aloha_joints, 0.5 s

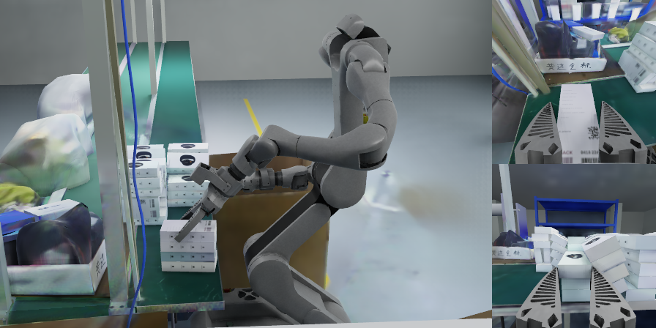R joints -117 3 -7 -81 -8 39 -11, 453 -178 85, 100 -4 -3, -4 -100 1, 77. L joints 83 64 15 -118 -85 44 34, 569 291 126, 67 -8 -74, -13 -99 -1, 114. Camera 540 1843 896, -10 -93 -34, -99 11 0
[1.451, 1.121, 0.260, -2.057, -1.492, 0.764, 0.599, 0.95, -2.044, 0.048, -0.120, -1.417, -0.136, 0.683, -0.199, 0.64]

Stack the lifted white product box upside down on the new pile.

[1.453, 1.129, 0.254, -2.061, -1.496, 0.766, 0.590, 1.00, -2.044, 0.048, -0.120, -1.417, -0.136, 0.683, -0.199, 0.30]
